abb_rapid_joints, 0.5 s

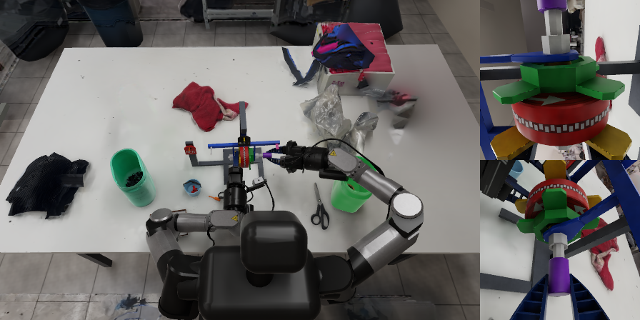R joints -91 -82 87 -99 18 -28 -30, 492 -76 150, 36 82 -44, 74 3 67, 22. L joints -53 39 -65 -129 -35 94 102, 484 61 150, 100 -4 1, 1 -1 -100, 44. Camera -125 43 1157, 51 0 -86, -1 -100 -1
T_ROB_R: MoveAbsJ [-91.4,-82.3,86.8,-99.2,18.3,-27.9,-30.3], vmax, fine, tool0;
T_ROB_R: g_MoveTo 21.8;
T_ROB_L: MoveAbsJ [-53.2,38.9,-65.3,-128.9,-35.0,93.6,102.0], vmax, fine, tool0;
T_ROB_L: g_MoveTo 43.7;

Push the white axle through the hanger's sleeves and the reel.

T_ROB_R: MoveAbsJ [-90.2,-82.1,86.0,-101.8,18.6,-23.7,-32.5], vmax, fine, tool0;
T_ROB_R: g_MoveTo 0.0;
T_ROB_L: g_MoveTo 19.8;
